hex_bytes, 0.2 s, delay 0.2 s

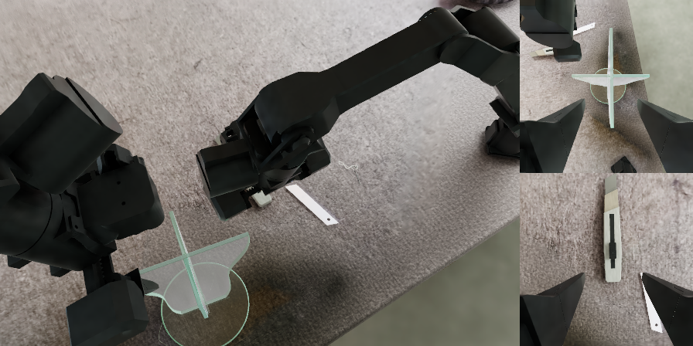R 3 613 353, -14 95 27, 86 -2 51, 69. L -123 430 163, 38 91 14, 36 -1 -93, 63. Camera 664, 0 85 52, 100 0 0

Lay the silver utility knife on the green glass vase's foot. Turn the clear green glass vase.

8727FE83D80B7ED7E03AB7C181182480580D811538
